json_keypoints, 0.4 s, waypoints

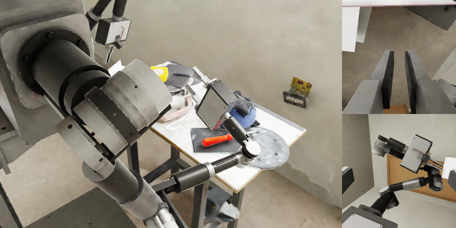R 452 -73 237, 0 93 37, 1 37 -93, 82. L 340 300 190, -35 7 -93, -85 -44 29, 9. Camera -158 -720 795, 49 61 -62, 78 -63 0
{"right": {"points": [452.0, -184.1, 192.0, 451.0, -91.9, 284.2, 452.0, -53.7, 189.6]}, "left": {"points": [382.2, 292.4, 302.0, 327.5, 294.0, 194.2, 352.3, 306.9, 185.7]}}

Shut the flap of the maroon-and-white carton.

{"right": {"points": [451.1, -181.1, 191.1, 449.8, -88.5, 282.9, 450.7, -50.8, 188.2]}, "left": {"points": [383.7, 279.7, 286.5, 334.6, 281.9, 176.2, 358.2, 294.2, 169.4]}}
